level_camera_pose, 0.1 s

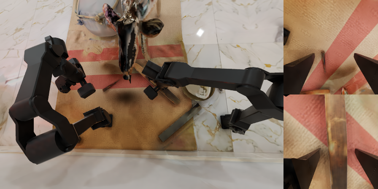R 51 600 186, -14 97 19, 74 -3 67, 76. L -298 523 178, 0 100 -2, -56 2 83, 86. Camera 619, -6 97 22, 100 6 0
R513650297486597519574497567076 L426631294500600498444502583086

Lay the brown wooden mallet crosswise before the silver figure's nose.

R513651296486597519574498567068 L426631295500600498444502583086
